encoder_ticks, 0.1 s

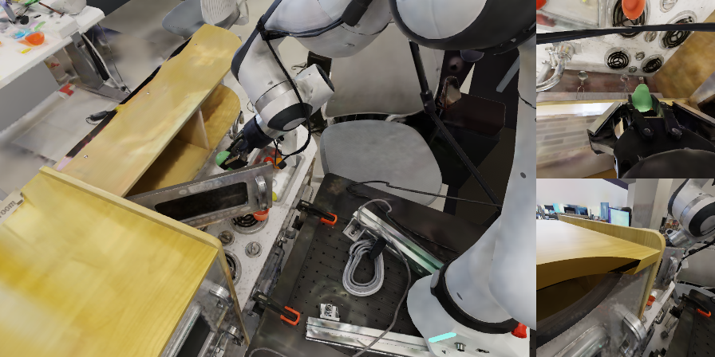R joints -16 28 -1 -125 100 150 -128, 589 -121 264, 58 33 -75, -35 93 13, 43. Camera 240 315 922, 27 -53 -80, -89 -45 -1
1868,2363,2036,621,3190,3759,593,43

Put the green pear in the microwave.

1869,2303,2044,569,3260,3735,458,4
